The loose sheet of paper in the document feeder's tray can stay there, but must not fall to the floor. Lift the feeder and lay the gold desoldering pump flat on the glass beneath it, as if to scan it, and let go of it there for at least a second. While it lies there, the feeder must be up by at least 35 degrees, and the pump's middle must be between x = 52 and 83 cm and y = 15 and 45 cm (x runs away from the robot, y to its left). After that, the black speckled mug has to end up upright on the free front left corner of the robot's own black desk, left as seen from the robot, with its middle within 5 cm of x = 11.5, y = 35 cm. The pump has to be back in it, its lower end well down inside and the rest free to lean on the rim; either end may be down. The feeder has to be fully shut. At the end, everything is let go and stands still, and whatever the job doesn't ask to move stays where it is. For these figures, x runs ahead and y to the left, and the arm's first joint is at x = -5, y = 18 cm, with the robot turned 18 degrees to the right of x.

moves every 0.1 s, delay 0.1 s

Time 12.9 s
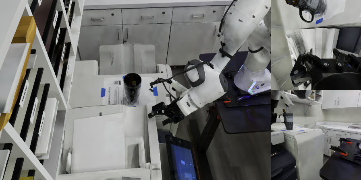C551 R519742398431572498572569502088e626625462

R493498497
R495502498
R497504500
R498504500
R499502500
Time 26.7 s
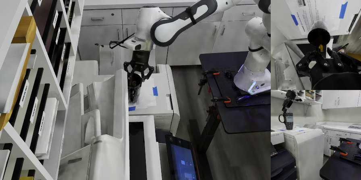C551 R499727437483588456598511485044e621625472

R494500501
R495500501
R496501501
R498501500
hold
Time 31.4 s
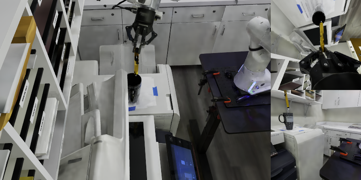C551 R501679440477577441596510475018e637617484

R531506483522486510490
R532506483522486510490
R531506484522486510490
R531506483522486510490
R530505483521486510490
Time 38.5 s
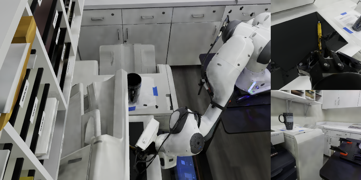C551 R499763377442575532548500588050e608658436

R500473500500500499511
R501474501
R504480504
R507489506502500497500
R508496508502500497500
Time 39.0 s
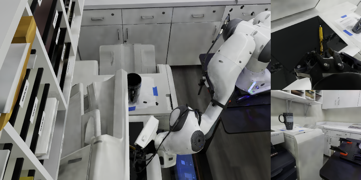C551 R497756375440574530548503588057e608657436

R509498508503500496500
R509498508503500496500
R509498508502501497500
R509499506501501497500
R508499504
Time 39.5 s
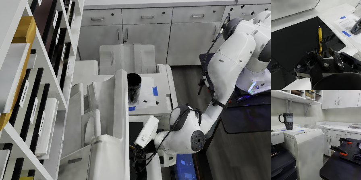C551 R499756377441574532548500588057e609656436

R505499502
R503500501
hold
hold
R498501500
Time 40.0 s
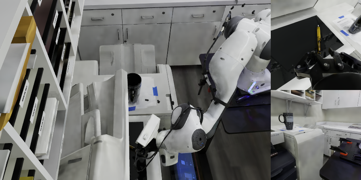C551 R500756377442575532548499588057e609655437

R498501499
R498501499
R499500498
R499500498
R499500498
R498500499
R498500499
R496505496500500501487
R495509494500501501487
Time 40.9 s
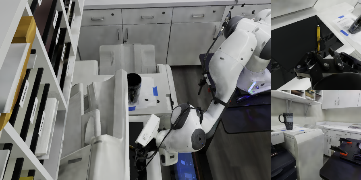C551 R500756377443575532548499588054e609655437

R494513492500501501490
R493515491
R493513491
R494512492
R495511493
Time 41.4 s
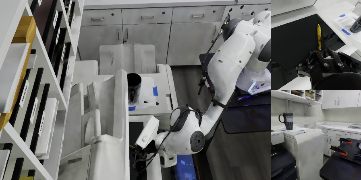C551 R499759376443575532548499588043e608658436

R495512494
R496513495
R496511495
R496508494
R495505494
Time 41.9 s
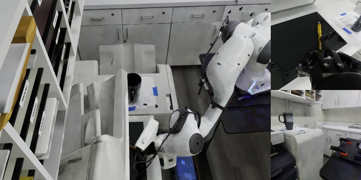C551 R500762377443576533548498588043e608659435

R495504494499501503500
R495503494499501503500
R495504494499501503500
R496503495
R496502496
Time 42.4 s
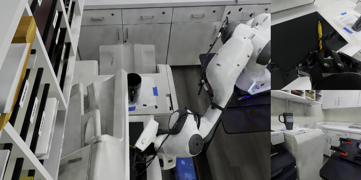C551 R499763375443576532549500587043e607660435

R497501498
R497499499
R498499501
R498499501
hold
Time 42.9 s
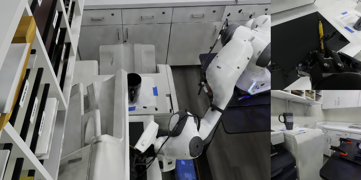C551 R498763375442575533549500587043e607662434

hold
hold
hold
hold
R500500500500500500460
R500500500500500500460
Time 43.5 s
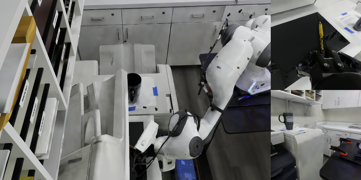C551 R498763375442574533549500587041e607662434

R500500500500500500460
R500500501500500499469
R500500501500500499479
R500500501500500499482
R501485501500500499482
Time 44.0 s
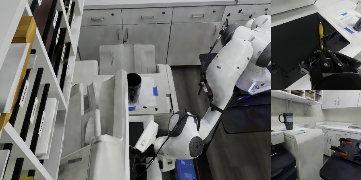C551 R498763375441574533549500587018e608660435

R502469502500500499482
R510452512497503498490
R519439524494505496490
R531433539491508494490
R540433549490509492490
R538452541492506493490
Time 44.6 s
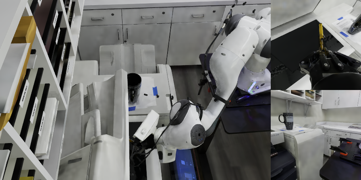C551 R498744379443576530554508584018e611650441

R542455542491506492490
R545456541490506492490
R547451544488507492490
R548444547487508492490
R549440549486507493490
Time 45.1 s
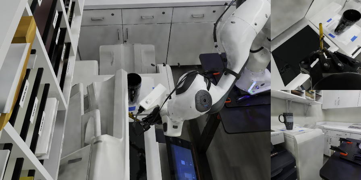C551 R507726393450583526564514576018e621632454

R541457537490504494490
R541457536490503494490
R540457537489504494490
R539452542487506493490
R531447549486507493490
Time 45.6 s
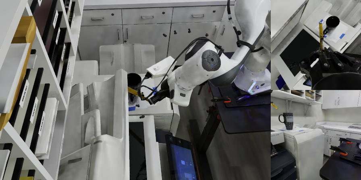C551 R517707405457588518572522566018e634621468

R524445554485508493490
R518458547484509492490
R514471538482511491490
R511484527481511490490
R507490521480512490490
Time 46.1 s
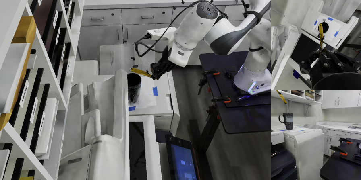C551 R518690422465594501584531545018e644616479

R504491518480512490490
R500490518480512491490
R496488517479511492490
R493486516479511492490
R490486515478511493490
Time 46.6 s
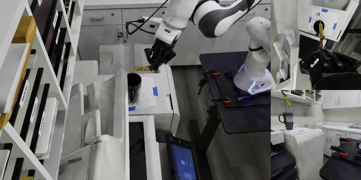C551 R515688430473595482593530519018e645615483

R487486514478512493490
R485487513479512493490
R483488512479511493490
R481490511479511492490
R480491511478510492490
